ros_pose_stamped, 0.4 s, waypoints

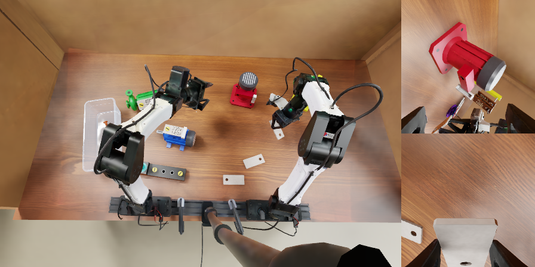R 338 -278 85, -16 23 -96, 54 -80 -28, 40. L 432 17 174, 49 -65 -59, 63 -21 75, 63. Camera -37 23 930, 36 2 -93, 4 -100 -1
right_pose: {position: {x: 0.3375, y: -0.2775, z: 0.0847}, orientation: {x: -0.947, y: -0.290, z: 0.041, w: 0.134}}
right_gripper: {position: 0.0396}
left_pose: {position: {x: 0.4316, y: 0.0168, z: 0.1739}, orientation: {x: 0.775, y: 0.438, z: 0.059, w: 0.451}}
left_gripper: {position: 0.0625}

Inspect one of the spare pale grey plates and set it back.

right_pose: {position: {x: 0.3471, y: -0.2617, z: 0.1308}, orientation: {x: -0.962, y: -0.148, z: -0.046, w: 0.226}}
right_gripper: {position: 0.0293}
left_pose: {position: {x: 0.4079, y: -0.0440, z: 0.1926}, orientation: {x: 0.746, y: 0.349, z: -0.019, w: 0.566}}
left_gripper: {position: 0.0636}
